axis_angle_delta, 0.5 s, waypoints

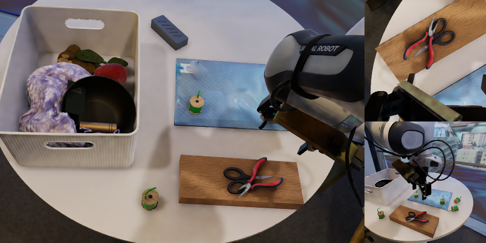R 389 -82 203, 6 14 -99, 47 87 15, 85. Camera -26 190 847, 56 -9 -83, 3 -99 13

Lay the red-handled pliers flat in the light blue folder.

position: -3.1 1.6 -9.0; rotation: -0.05 0.12 -0.99 24.6
